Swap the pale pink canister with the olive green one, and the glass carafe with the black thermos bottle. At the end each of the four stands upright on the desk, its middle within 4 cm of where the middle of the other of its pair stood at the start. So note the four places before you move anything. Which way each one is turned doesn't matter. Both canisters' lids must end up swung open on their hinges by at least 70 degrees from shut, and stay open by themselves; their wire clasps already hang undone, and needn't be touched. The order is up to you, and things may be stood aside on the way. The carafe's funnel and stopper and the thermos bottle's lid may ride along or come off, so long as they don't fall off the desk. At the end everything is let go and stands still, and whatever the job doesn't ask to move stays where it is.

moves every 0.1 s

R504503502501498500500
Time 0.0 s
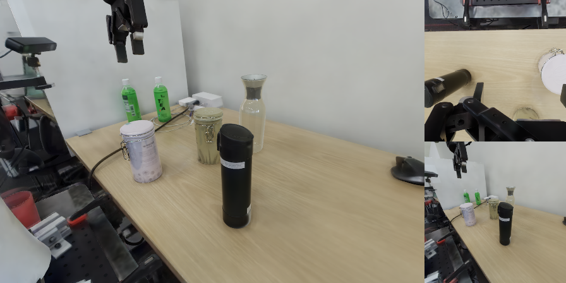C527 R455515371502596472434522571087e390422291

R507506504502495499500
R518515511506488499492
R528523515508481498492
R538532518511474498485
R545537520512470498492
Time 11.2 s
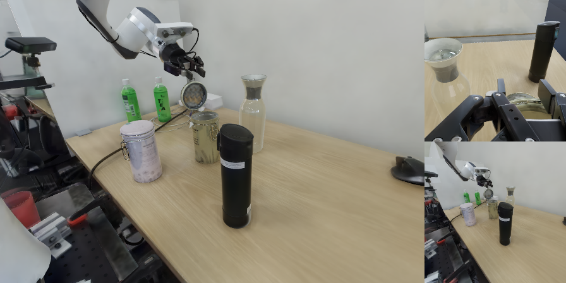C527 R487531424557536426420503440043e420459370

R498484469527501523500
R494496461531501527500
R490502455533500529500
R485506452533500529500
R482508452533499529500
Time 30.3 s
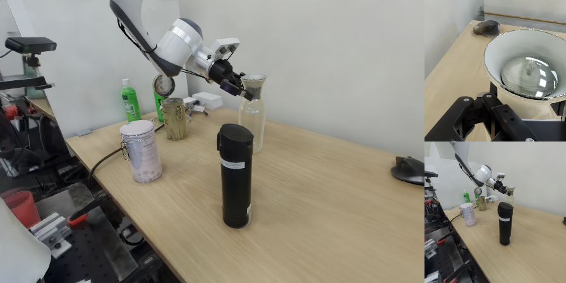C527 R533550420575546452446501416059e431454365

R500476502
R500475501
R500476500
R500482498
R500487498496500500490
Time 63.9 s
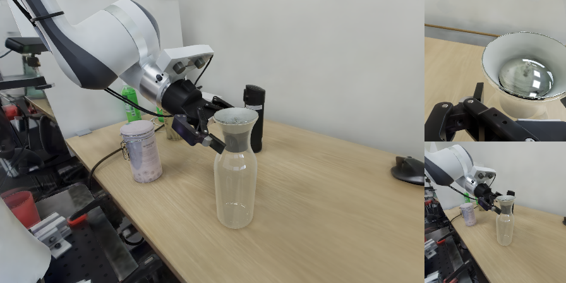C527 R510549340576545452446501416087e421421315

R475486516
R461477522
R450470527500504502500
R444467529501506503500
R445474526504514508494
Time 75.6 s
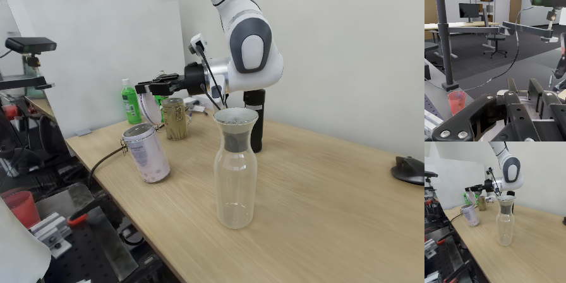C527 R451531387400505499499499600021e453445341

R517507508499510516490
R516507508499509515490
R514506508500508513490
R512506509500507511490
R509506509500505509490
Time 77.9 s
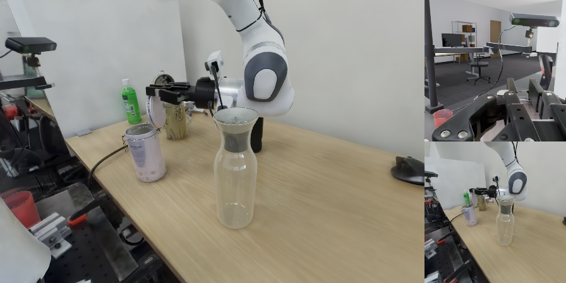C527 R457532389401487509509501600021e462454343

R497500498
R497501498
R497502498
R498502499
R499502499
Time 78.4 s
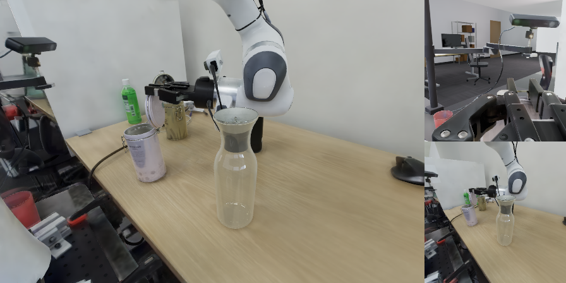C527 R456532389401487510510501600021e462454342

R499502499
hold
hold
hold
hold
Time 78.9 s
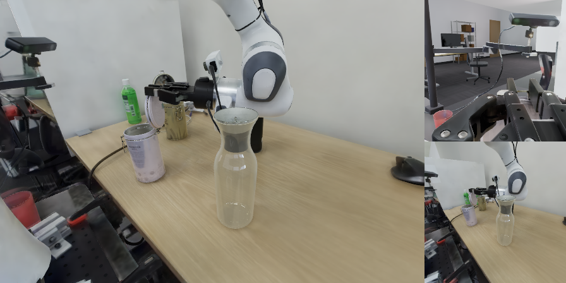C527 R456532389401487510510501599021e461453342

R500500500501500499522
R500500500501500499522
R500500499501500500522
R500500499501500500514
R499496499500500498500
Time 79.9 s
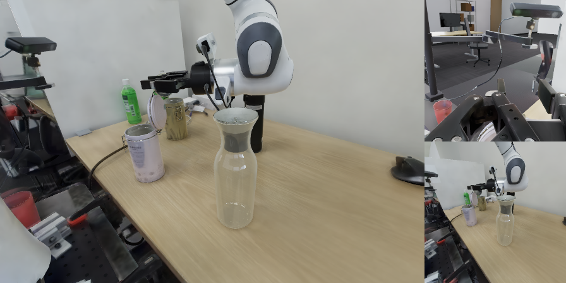C527 R454528390401505509509499600043e453443338

R483496505495500462500
R482503505494501460500
R482507505494501459500
R483509505495502459500
R484509505495502460500
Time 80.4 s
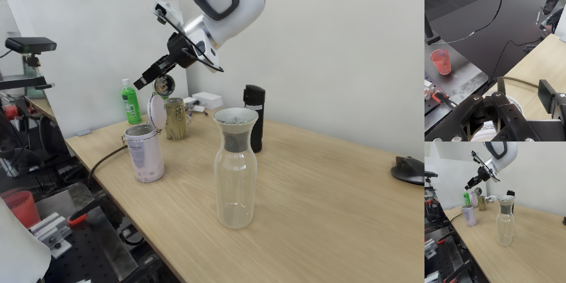C527 R450530394414551507508500600043e433427325

R484508506495502460500
R485508506495502460500
R486507507496502459500
R487508507496502459500
R489509507497502460500
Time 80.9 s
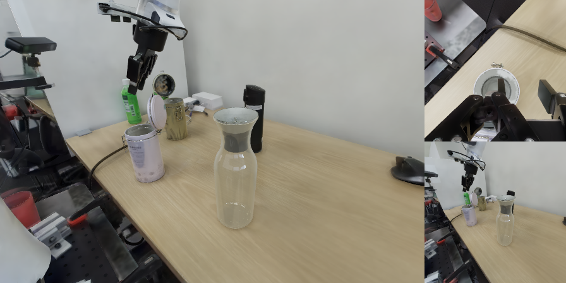C527 R444535397458591503508501600043e413420306

R492514507497502461500
R496519507497502463500
R500526507497502466500
R504530507498502468500
R506529507498503473500
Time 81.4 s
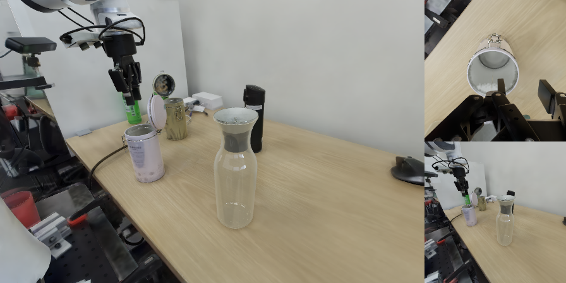C527 R442543399502600499508500600043e405420301

R508528507498503478500
R509522508499503486500
R509517511499503491500
R508511511499503496500
R507506511499503498500
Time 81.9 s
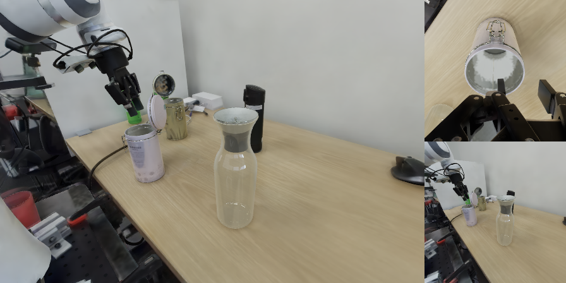C527 R443551398524597498508500600043e403420304

R506503511
R505502512
R505502512500503500500
R505502512500503500500
R504502511
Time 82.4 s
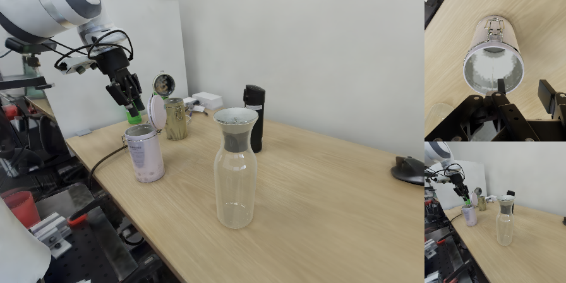C527 R444551398525597498509500600043e404420306

R503502510
R501501507
R500501503
hold
R500498497
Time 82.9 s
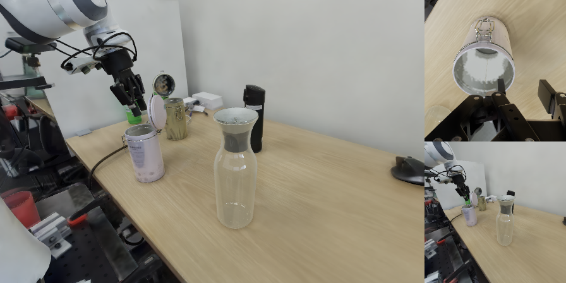C527 R444552402524597498510500599043e406420309

R500497496
R500497496
R500497497
R500497497
R500497498
R500497498
R500497498
R501502498
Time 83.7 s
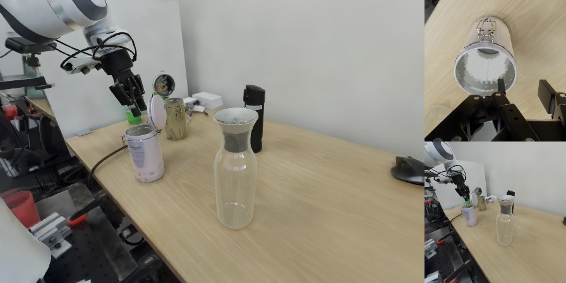C527 R444552401524597497510500599043e406420309

R502507498
R503521498
R505534498
R505543499
R504549501500500504500
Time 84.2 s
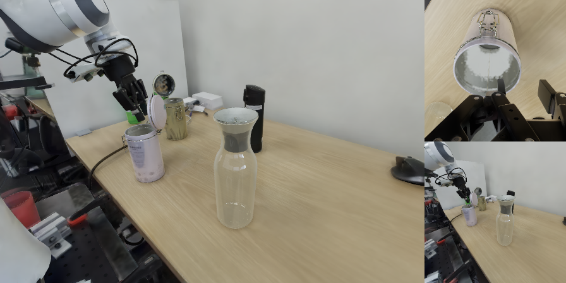C527 R447557400528596497510500599043e408420312

R501543502500500505500
R499535504500500505500
R498524505501500504500
R498515506501500503500
R498510507
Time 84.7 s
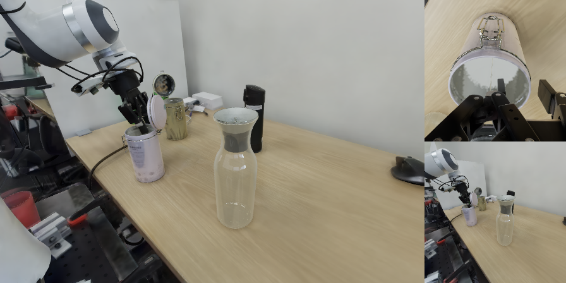C527 R448565399526596496510501599043e413421318

R498509507
R498509507
R498509506
R498509505501500502460
R499508504501500502460
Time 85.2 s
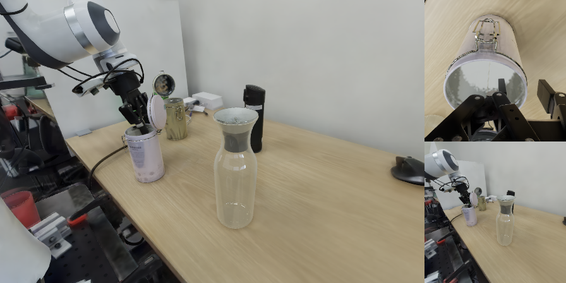C527 R448566400525597497510500600042e413422319

R500505503500500502460
R501502501500500501475
R501499500500500500491
R500499498500500500495
R500498498500500500495
R500498498500500500495
R500495498
R500492498
R500485498
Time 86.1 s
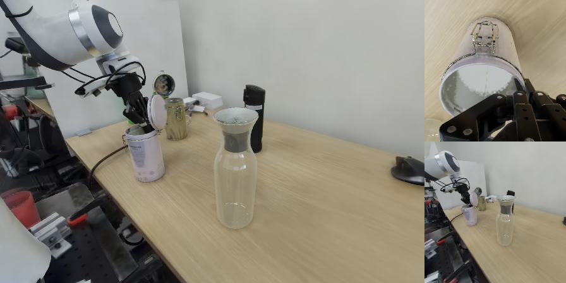C527 R448567401524597498511500599005e415422321

R500478498
R500475498
R500473497
R499476496
R498480496
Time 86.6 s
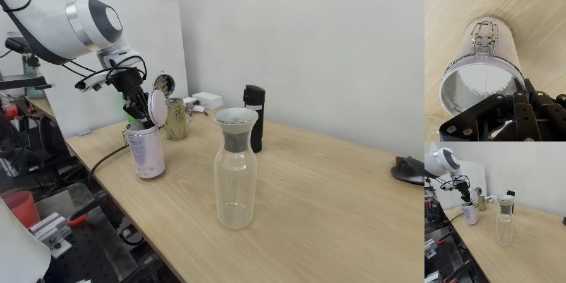C527 R448564402523597498511499599005e413421319

R497484495
R496487495
R496488495
R496488495
R497489495
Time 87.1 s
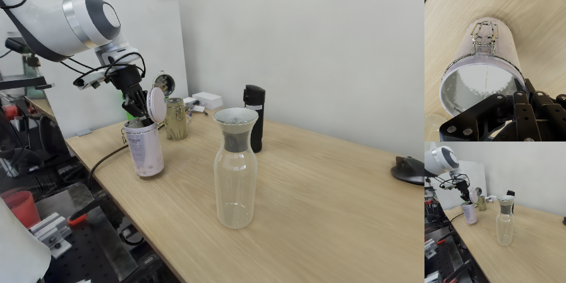C527 R448562401523597497511500599005e412421317

R499491496
R500495496
R500500496
R500502497
R500503499
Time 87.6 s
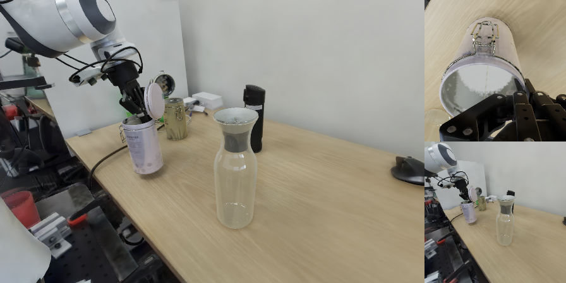C527 R447559400524597497510500599005e410421314

R500503501
R500502502
R500502502
R500502502
R500502502
R500502503
R500502502
R500502502
R500502501
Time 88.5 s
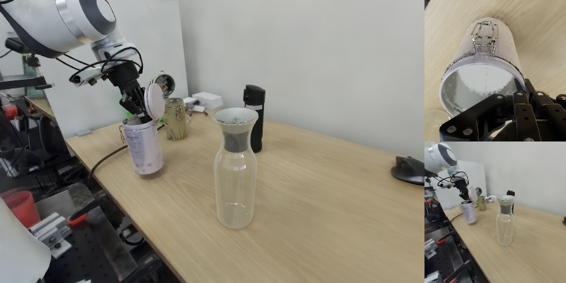C527 R448559400524597498510500599005e410421315

R500502501
R505502503
R510502506499498500495
R524502513499496500495
R538502521500494500495
R557501531500491500495
R571502538499489499495
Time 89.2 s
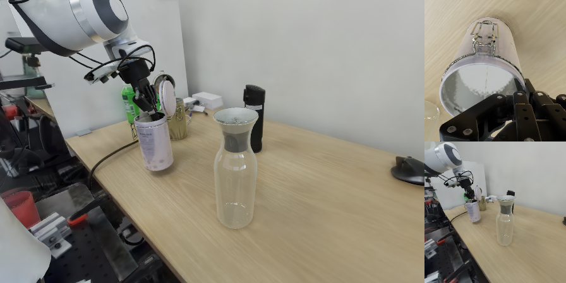C527 R457558404524597500504499600005e414421317

R579504542499488499495
R580506545499487499495
R573507543499488500495
R565507540499489499495
R551509533499492499495
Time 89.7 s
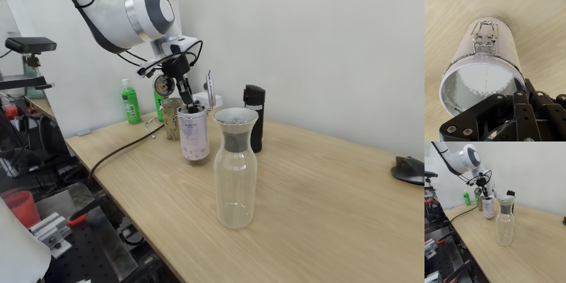C527 R483559416523597504489499599005e428426328

R540510527499493499495
R526515519499495499495
R516519513499497498495
R510519508
R507517506
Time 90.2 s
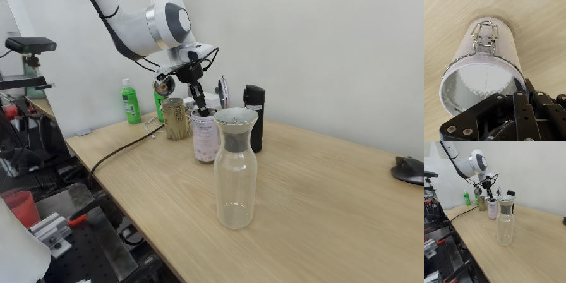C527 R490564420522597504484499599005e434430333

R506512506
R505508507
R505504507
R505502507
R505501507500502498495
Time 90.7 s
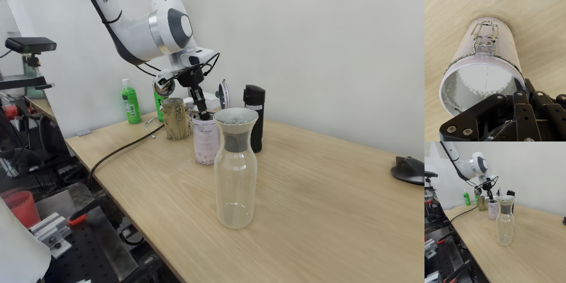C527 R490567420522597504482500598005e436432335

R505501507500502498495
R504501506500502498495
R503502505
R502502503
R501501502
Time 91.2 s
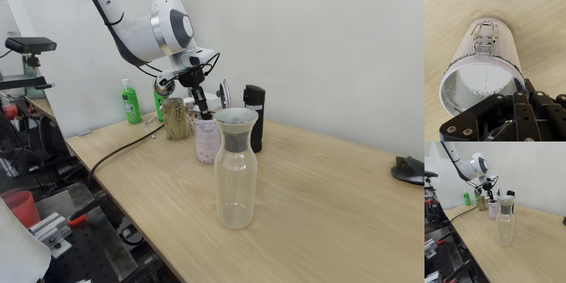C527 R492567422524597505483499599005e437432335

hold
hold
R499500498
R499500498
R499500498
R499500499
R499500499
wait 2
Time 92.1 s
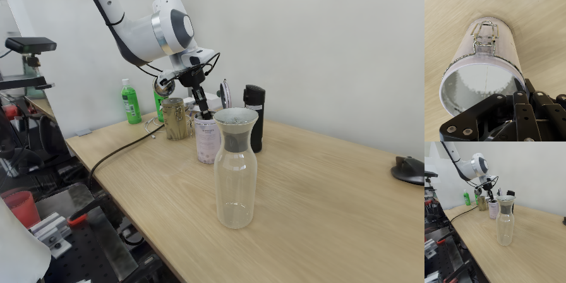C527 R492567422524597504484500599005e437432336

R499500499500500500539
R499499499500500500539
R499499499500500500538
R499499499500500500525
R497493499500500500512
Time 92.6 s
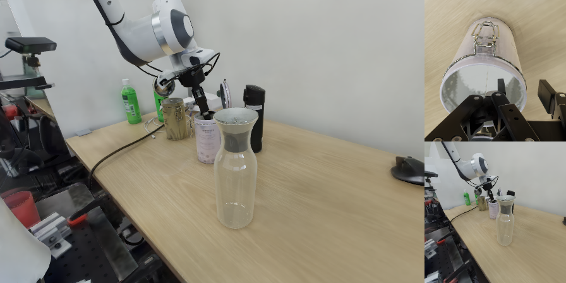C527 R492567422524597504484500599043e437432335

R496487499
R492470498
R489453497
R486446499501496500500
R484445499501491501500
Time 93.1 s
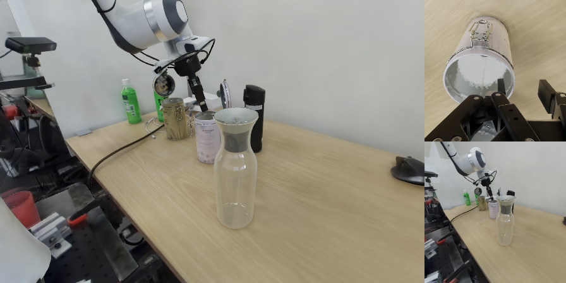C527 R489557424525597504483501599043e433429332

R483461504500481501500
R484478508500472502500
R483493513500465502500
R484501518500460503500
R485504523501457503500
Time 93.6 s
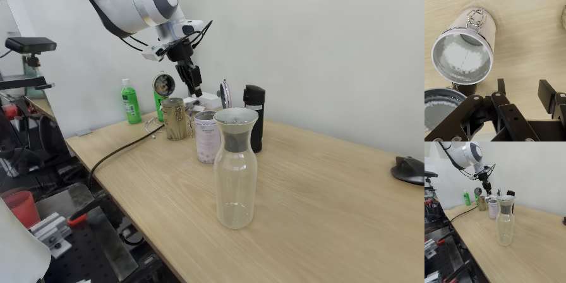C527 R484549429523597510453503588043e428427329

R485505526501456503500
R486507530502456503500
R487507533502456503500
R489506536502456503500
R490505538503456503500
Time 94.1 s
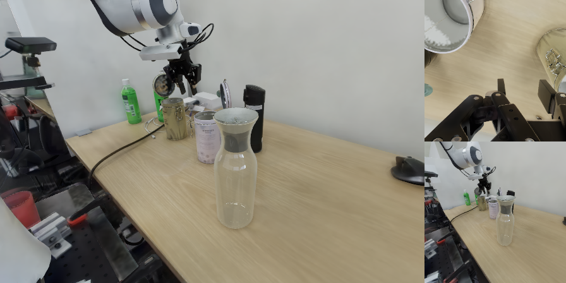C527 R476549439513597519410503544043e432428331

R490505539503456503500
R490505539503456503500
R489505538502456504500
R489505538502456504500
R489504537502458504500
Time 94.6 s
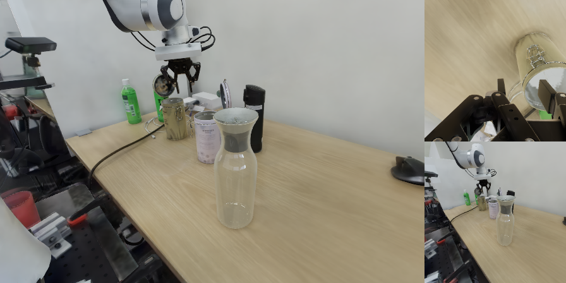C527 R471550450501598522401503489043e440434335

R490504536502460505500
R492504532502466505500
R494503529502471504500
R497503523503479504500
R499502517502484503500
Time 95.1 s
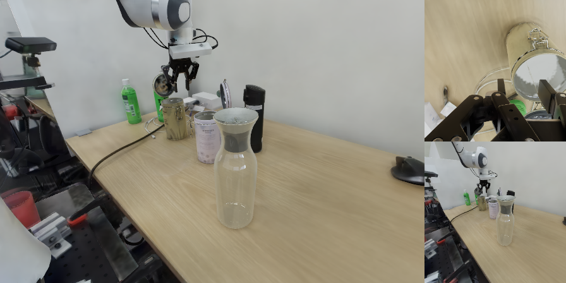C527 R467551459490598520411500454043e447440340

R501502511502490502500
R503501508502493502500
R503501506502495501500
R503501504502496501500
R503501504502497501500
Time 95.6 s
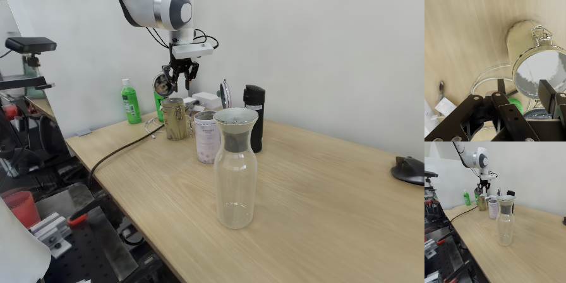C527 R467551460489598519413500450043e449442341

R502501504502497502500
R502501504502497502500
R502501503
R501501502
hold
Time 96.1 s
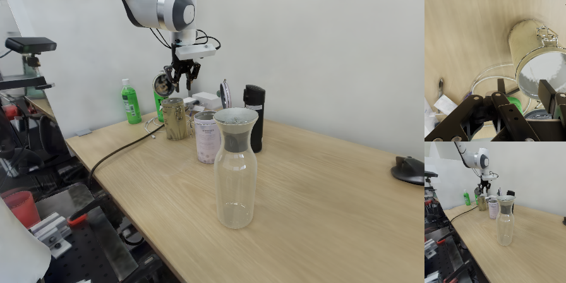C527 R468552461487597520415500447043e450443341

R498499501
R497498501
R498498500
hold
hold
hold
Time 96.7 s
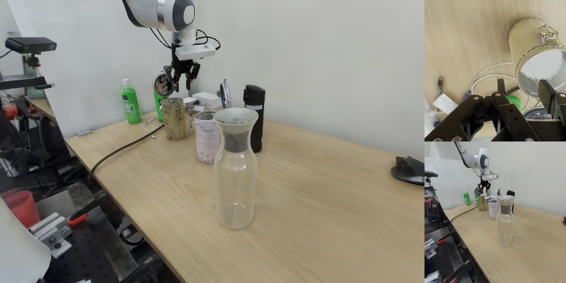C527 R467552462487597521415500447043e451443341

R499504500
R498509501
R497522503500498499500
R495535506
R495542508
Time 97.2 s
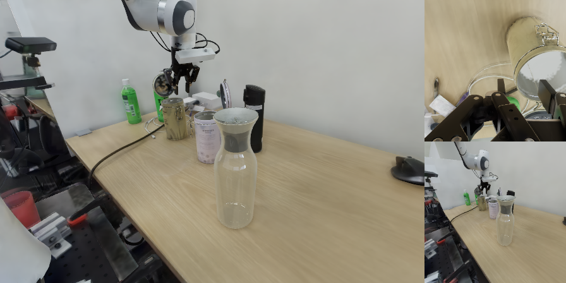C527 R466556462485597520415498447043e451445342

R496544509
R498535508
R501525507500499497500
R504514506500499497500
R506507505500500496500
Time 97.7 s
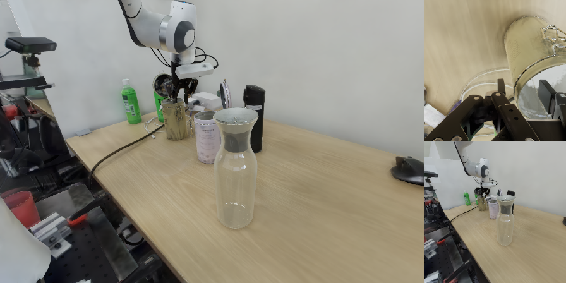C527 R464566464483596520416497446043e454450346

R506504504500500496500
R505504504500499496500
R505504503500499496500
R505505503499499496500
R503504503500500497460
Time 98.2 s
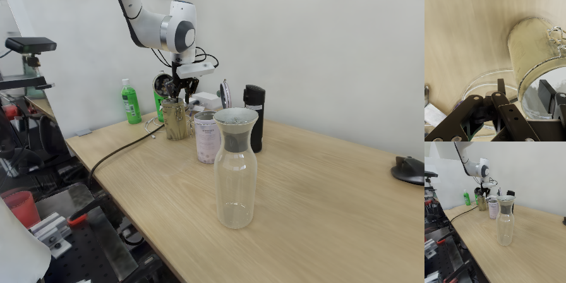C527 R465566464486597520417499444042e454450347

R502503503500501498460
R501502502500502499460
R501500500500502500475
R501499500500501500491
R500499499500501500494
